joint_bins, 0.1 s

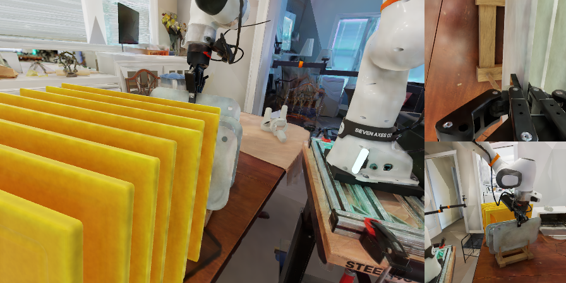R joints -8 4 9 -135 23 138 -19, 505 52 261, 0 27 -96, -3 96 27, 6. Camera 258 657 420, 25 -88 -41, -95 -30 7

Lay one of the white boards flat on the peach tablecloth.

127 123 127 131 127 121 129 0
